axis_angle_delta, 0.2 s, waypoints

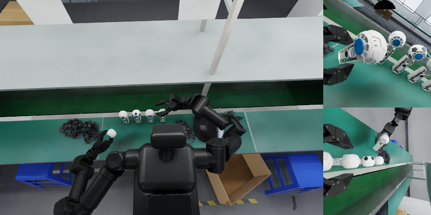R 401 54 199, -2 87 -49, 100 2 -2, 68. L 261 417 81, 81 -15 -57, -55 -52 -65, 53. Camera -144 21 1290, 46 -1 -89, -2 -100 -1

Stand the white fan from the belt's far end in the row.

right position: 0.0 0.0 0.0; gripper: 6.9
left position: 3.1 0.5 0.4; rotation: -0.59 0.15 0.79 16.4; gripper: 1.3
